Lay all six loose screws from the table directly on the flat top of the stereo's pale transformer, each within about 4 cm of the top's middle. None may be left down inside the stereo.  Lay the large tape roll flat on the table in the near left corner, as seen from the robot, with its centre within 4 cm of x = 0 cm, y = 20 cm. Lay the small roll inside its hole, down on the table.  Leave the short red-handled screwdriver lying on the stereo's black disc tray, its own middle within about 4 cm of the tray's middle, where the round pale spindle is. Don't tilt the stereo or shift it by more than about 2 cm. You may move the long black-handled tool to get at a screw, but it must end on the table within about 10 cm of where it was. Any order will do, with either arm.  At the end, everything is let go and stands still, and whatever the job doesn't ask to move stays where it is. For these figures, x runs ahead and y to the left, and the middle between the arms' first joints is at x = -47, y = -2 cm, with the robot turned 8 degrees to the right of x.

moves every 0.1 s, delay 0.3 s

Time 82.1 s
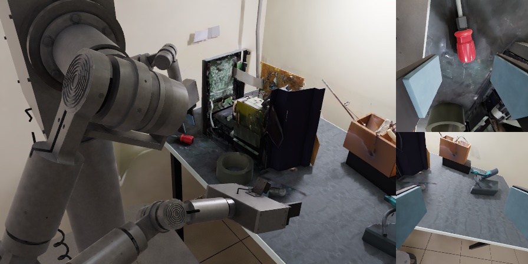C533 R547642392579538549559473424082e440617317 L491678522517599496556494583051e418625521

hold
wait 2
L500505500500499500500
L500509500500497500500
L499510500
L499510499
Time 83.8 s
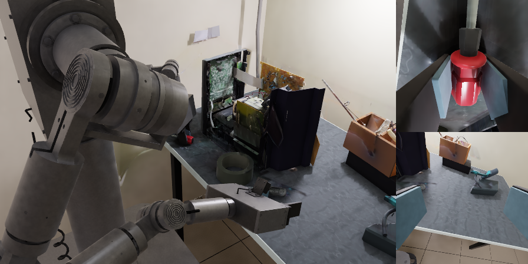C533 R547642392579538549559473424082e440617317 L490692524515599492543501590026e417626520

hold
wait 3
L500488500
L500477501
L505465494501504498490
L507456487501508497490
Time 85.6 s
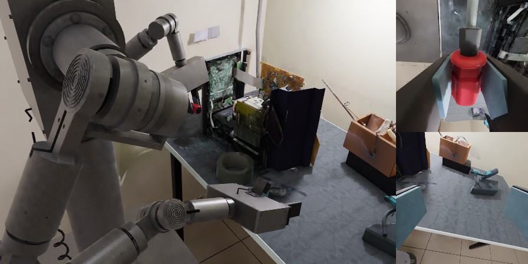C533 R547642392579538549559473424082e440617317 L499643503525596489580486559026e433613520

L511459481503513495490
L509465484502512496490
L506481492501506498490
L502496499
hold
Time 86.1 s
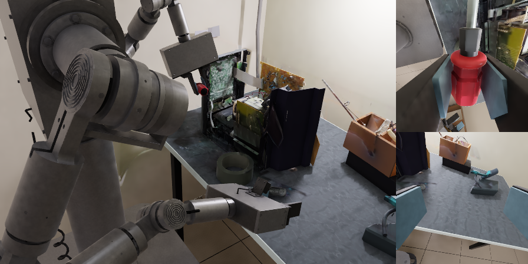C533 R547642392579538549559473424082e440617317 L504623492530594486590477536026e444600525

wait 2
L506502504500498499490e500501501
L522508513501494496490e499502502
L540517527503490494490e498503503
L550525544507488492490e497504504
L551530559511487491490e496505505
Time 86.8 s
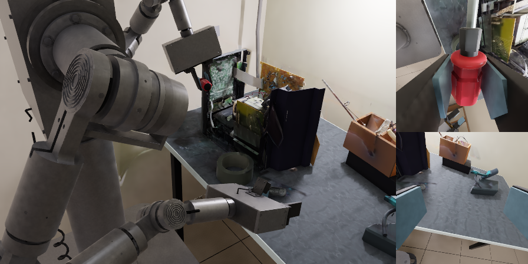C533 R547642392579538549559473424082e440617317 L508620492533593487590474536026e446596527

L547531568514489491490e496505505
L538530570517493493490e496505504
L527527563517497495490e496504504
L517521548514499497490e497504504
L508513528508500499490e498502502
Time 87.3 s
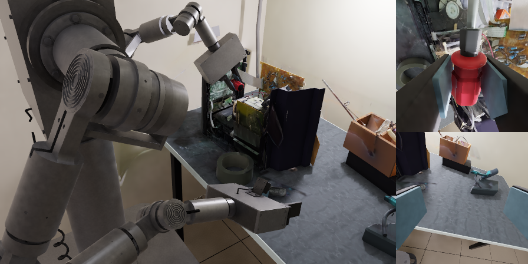C533 R547642392579538549559473424082e440617317 L535634521550586513574450545026e445598529

L502505510e499502501
L500501502
hold
hold
hold
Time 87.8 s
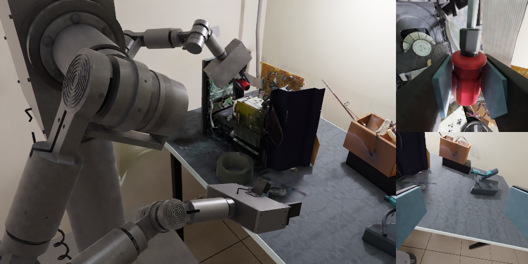C533 R547642392579538549559473424082e440617317 L542642538553580527571440537026e444599530

L499506500
L498512500
L498514500
L498513500e497501510
L498513500e497501511
L498513502
L498513500
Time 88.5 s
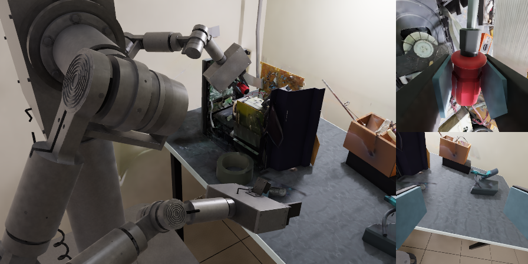C533 R547642392579538549559473424082e440617317 L542647538553580527571441537026e442601530

L497514500
L497514500
L498514500
L498513500
L498513500
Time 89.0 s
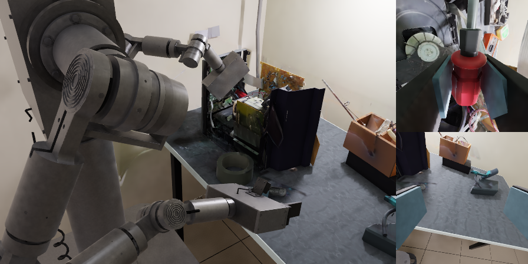C533 R547642392579538549559473424082e440617317 L541654538553580527571440537026e441603532

L498514500
L498514500
L497514500
L497513500
L498513500
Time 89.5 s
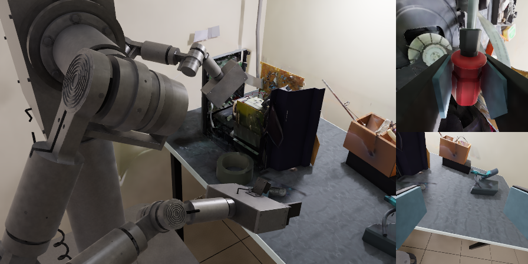C533 R547642392579538549559473424082e440617317 L540661538553580527571440537026e439605532

L498513500
L498512500
L499509499
L499504500500500500514
L499501500500500500514e498503495
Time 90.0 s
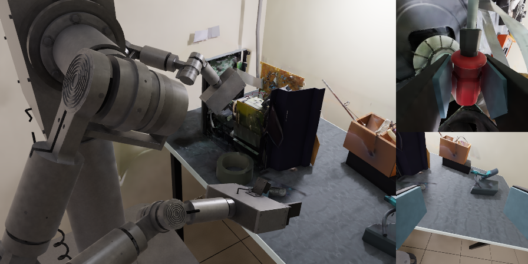C533 R547642392579538549559473424082e440617317 L539668539553580527571440537026e438607531

L500500500500500500506e499503495
hold
L502489498
L504478497
L506465496
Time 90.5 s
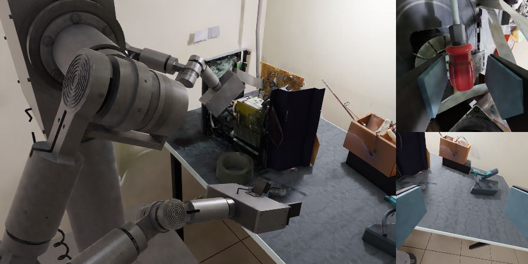C533 R547642392579538549559473424082e440617317 L539669538553580527571440537039e438607530

L508454494
L506453494502503504487
L503455495503506509487
L503462496502506508495e519463508
L502471498502506507500e516466509
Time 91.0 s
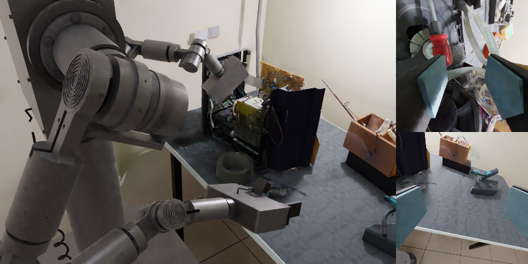C533 R547642392579538549559473424082e440617317 L540654536551581528573442536035e441602530

L501485502502503504500
L501495500
hold
hold
hold
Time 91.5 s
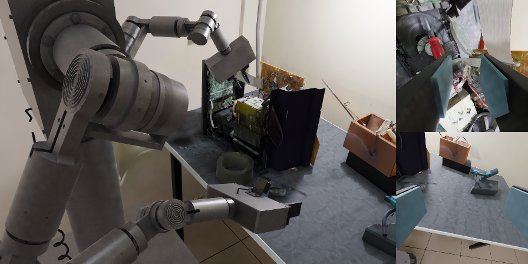C533 R547642392579538549559473424082e440617317 L541639535544586527582450527027e449588532

hold
L498500498501503502500e500499500
L493500492503509505500e501498501
L487500485505516509500e501498502
L481502480507522513500e501496502
L476503478508526515500e501495503
L473503479508527515500e501496504
L474503482507525514500e501496503
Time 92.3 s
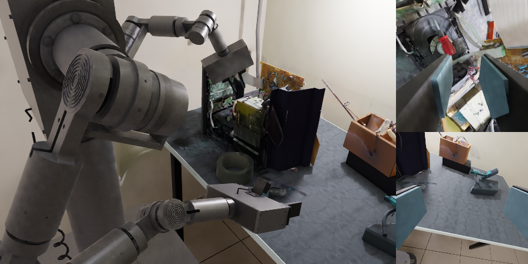C533 R547642392579538549559473424082e440617317 L536640530538589524591459508027e449588532

L478503487505520512500e501497502
L487501493503512507500e501498501
L496500497501504502500e500499500
hold
hold
